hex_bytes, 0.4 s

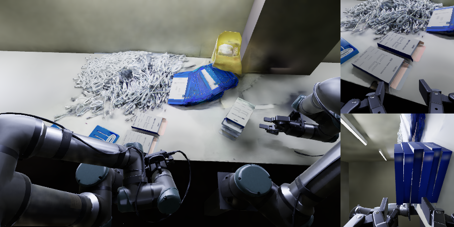R 458 836 478, -97 3 26, 2 100 -2, 60. L -81 840 317, -23 61 76, 96 0 29, 63. Camera 939, -1 84 54, 100 1 0

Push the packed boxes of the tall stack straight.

80174A73880A7FF8070018198197D58077E980E001
